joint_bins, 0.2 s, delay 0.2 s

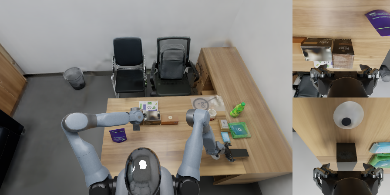R joints -129 -74 -5 110 71 -25 14, 261 -692 70, 3 -80 -61, 100 2 3, 103. L joints 113 67 -83 -110 8 0 57, 525 57 211, 51 2 -86, -4 100 0, 103. Camera -89 -14 1349, 57 0 -82, -1 -100 -1

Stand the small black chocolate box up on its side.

126 130 128 124 127 129 128 245 128 128 128 128 128 128 128 255
